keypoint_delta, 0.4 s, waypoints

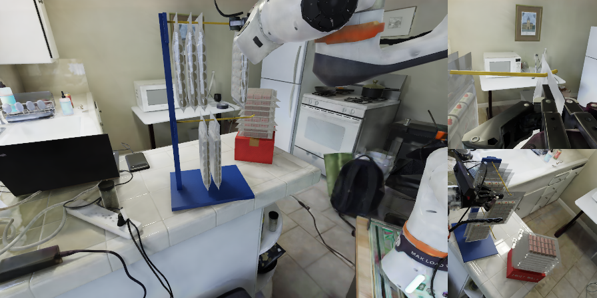R 56 -52 655, -23 1 97, 97 -2 23, 5. Camera 466, 0 42 91, 100 0 0

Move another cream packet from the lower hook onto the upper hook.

R491502500500497499491498498
